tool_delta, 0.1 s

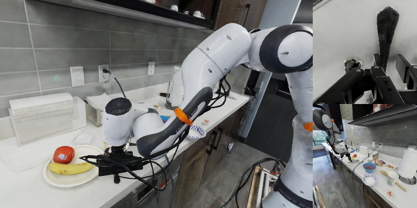R -113 516 494, -9 96 28, -95 0 -30, 26. Camera 535, 5 40 91, 99 -11 0

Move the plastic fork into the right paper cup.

R477493460500502491499
